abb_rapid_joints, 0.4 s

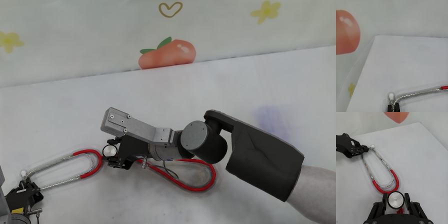R joints 36 15 -61 -81 27 36 18, 443 164 62, 29 73 -62, 93 -37 -1, 35. L joints 25 21 -10 -107 -26 32 4, 412 376 13, 78 9 -61, 12 -99 0, 7. Camera 131 82 827, 45 -7 -89, -16 -99 0
T_ROB_R: MoveAbsJ [36.3,14.5,-60.5,-81.3,26.8,35.6,18.3], vmax, fine, tool0;
T_ROB_R: g_MoveTo 34.6;
T_ROB_L: MoveAbsJ [24.7,21.4,-9.7,-107.4,-26.1,32.0,3.6], vmax, fine, tool0;
T_ROB_L: g_MoveTo 7.2;

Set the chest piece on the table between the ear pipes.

T_ROB_R: MoveAbsJ [39.3,12.2,-63.2,-77.8,25.9,33.6,22.6], vmax, fine, tool0;
T_ROB_R: g_MoveTo 0.0;
T_ROB_L: g_MoveTo 0.0;
